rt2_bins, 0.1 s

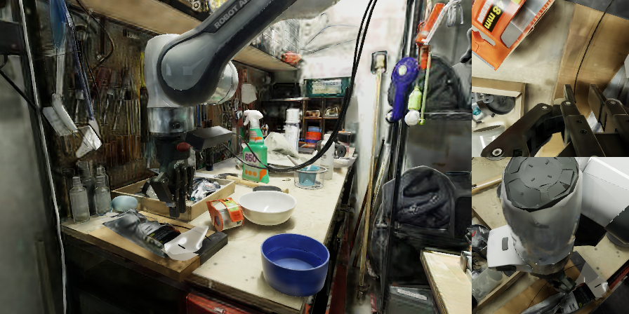R 657 98 60, -1 -1 -100, -14 99 -1, 23. Camera 304 495 273, 46 -87 -19, -89 -46 -1

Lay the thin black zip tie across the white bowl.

0 129 128 126 128 128 128 190
